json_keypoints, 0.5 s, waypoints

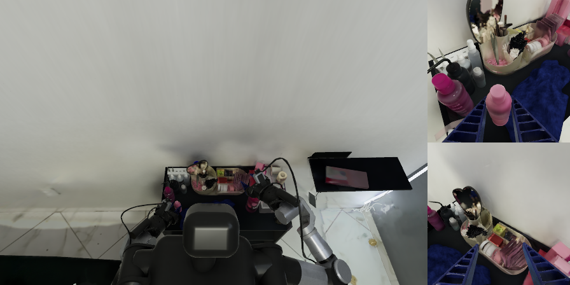R 416 -199 307, 72 56 -42, 61 -79 0, 62. L 335 148 162, 76 -47 -45, -53 -85 0, 35. Camera -113 -26 1412, 56 -1 -83, 0 -100 1
{"right": {"points": [329.6, -266.0, 357.4, 390.6, -166.7, 307.1, 441.1, -231.8, 307.4]}, "left": {"points": [244.4, 204.7, 216.5, 320.9, 125.0, 162.1, 349.8, 171.5, 162.2]}}

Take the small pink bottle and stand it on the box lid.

{"right": {"points": [329.6, -265.7, 358.3, 390.1, -165.9, 307.9, 441.4, -232.1, 308.2]}, "left": {"points": [335.2, 85.3, 259.3, 389.9, -17.6, 222.0, 424.5, 14.4, 215.0]}}
